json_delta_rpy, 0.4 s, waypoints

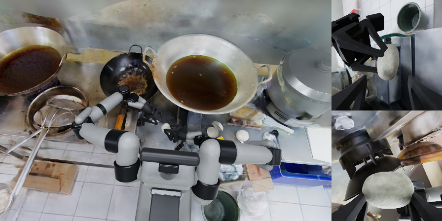R 291 20 194, 46 83 -32, -71 56 43, 48. L 311 68 228, -36 -68 -64, 6 67 -74, 52. Camera -177 2 1185, 51 3 -86, 9 -100 1

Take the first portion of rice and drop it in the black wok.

{"right": {"position": {"x": -1.7, "y": 1.9, "z": -0.6}, "rotation": {"roll": 0.2, "pitch": 0.6, "yaw": 0.1}, "grip": 0.52}, "left": {"position": {"x": 0.0, "y": -0.1, "z": 0.0}, "rotation": {"roll": 0.0, "pitch": 0.0, "yaw": -0.1}}}
